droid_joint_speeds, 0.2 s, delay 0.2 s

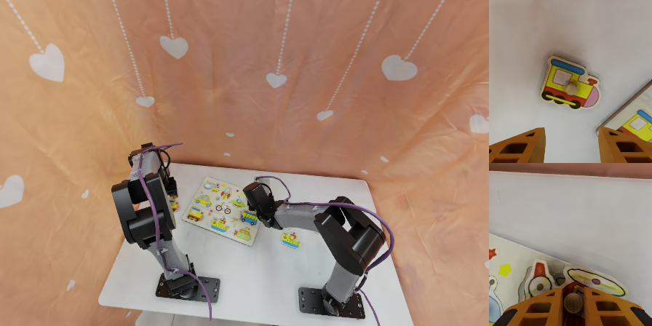R joints 47 103 50 4 28 30, 343 20 46, 74 9 -67, 11 -99 -2, 11. L joints 27 101 74 -63 0 5, 281 373 76, 0 -1 -100, 38 -92 1, 33. Camera -109 62 811, 63 3 -78, 9 -100 3

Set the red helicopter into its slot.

[0.02, 0.02, 0.02, -0.04, -0.01, 0.04, 1.00, 0.00, 0.00, 0.00, 0.00, 0.00, 0.00, 0.64]
